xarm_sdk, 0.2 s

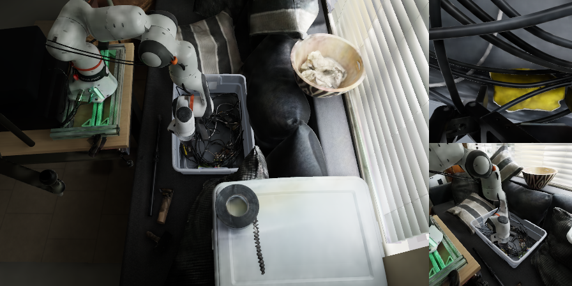R 361 -185 -312, -5 0 -100, 24 -97 -1, 86. Camera 472 -891 1128, 2 45 -89, 100 -6 -1
arm.set_servo_cartesian([361.4, -184.7, -311.6, -179.3, 2.6, 13.8])
arm.set_gripper_position(847)

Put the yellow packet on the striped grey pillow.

arm.set_servo_cartesian([362.4, -185.0, -309.5, -179.4, 2.6, 13.9])
arm.set_gripper_position(850)
